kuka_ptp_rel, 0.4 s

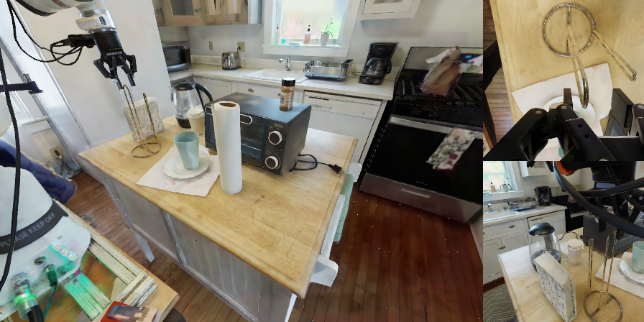R joints -38 -15 65 -123 5 111 117, 440 225 282, 0 -17 -98, 100 -4 1, 45. Camera 8 -539 448, 70 43 -56, 51 -86 -2

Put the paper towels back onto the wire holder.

PTP_REL {A1 2.41, A2 -7.80, A3 -14.23, A4 -5.98, A5 2.09, A6 -1.29, A7 -13.68}
GRIP(63.5)
